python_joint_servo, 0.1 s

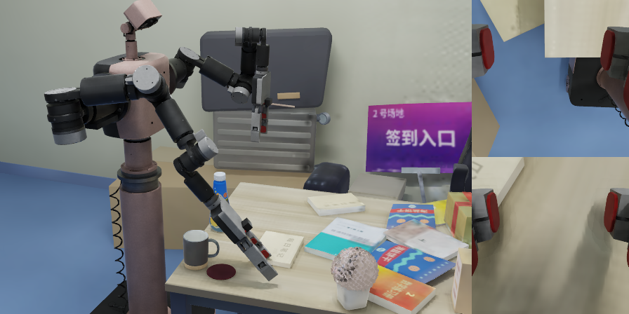R joints 7 107 61 63 -73 -29 80, 582 -252 34, 58 22 -79, 41 -91 5, 106. L joints -148 -73 115 -114 -73 148 -72, 334 424 222, -3 -1 -100, 1 -100 1, 106. Camera 993 -1679 931, -32 88 -34, 94 34 0
right.servo_j([0.120, 1.871, 1.069, 1.100, -1.276, -0.511, 1.389])
right.gripper.move(0.106)
left.servo_j([-2.587, -1.269, 2.004, -1.982, -1.281, 2.584, -1.253])
left.gripper.move(0.106)

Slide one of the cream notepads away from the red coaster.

right.servo_j([0.114, 1.863, 1.073, 1.119, -1.196, -0.526, 1.294])
